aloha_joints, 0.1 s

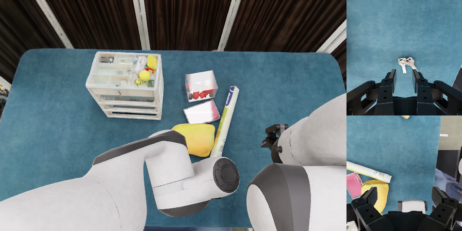R joints 1 -41 -1 -154 -1 113 45, 327 -253 317, 0 0 -100, -100 0 0, 85. L joints -11 16 -36 -140 32 135 -28, 303 -40 67, 1 31 -95, -100 0 -1, 27. Camera 247 -34 858, 35 0 -94, 0 -100 0
[-0.187, 0.283, -0.631, -2.449, 0.561, 2.364, -0.496, 0.31, 0.010, -0.714, -0.018, -2.688, -0.017, 1.967, 0.786, 1.00]

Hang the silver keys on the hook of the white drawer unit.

[-0.217, 0.351, -0.600, -2.427, 0.612, 2.379, -0.553, 0.31, 0.010, -0.714, -0.018, -2.688, -0.017, 1.967, 0.786, 1.00]
